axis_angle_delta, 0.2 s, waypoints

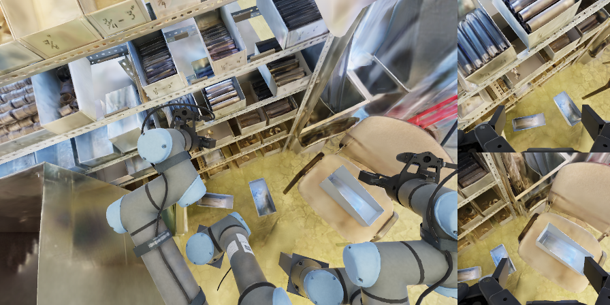R 377 -289 1094, 49 1 -87, 1 -100 0, 88. L 375 308 1090, 48 2 -88, 2 -100 -2, 88. Camera 112 54 1760, 33 19 -93, 27 -96 -10

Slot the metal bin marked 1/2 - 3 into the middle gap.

left position: 0.1 -0.1 -1.1; rotation: 0.44 0.90 0.02 0.6; gripper: 4.8
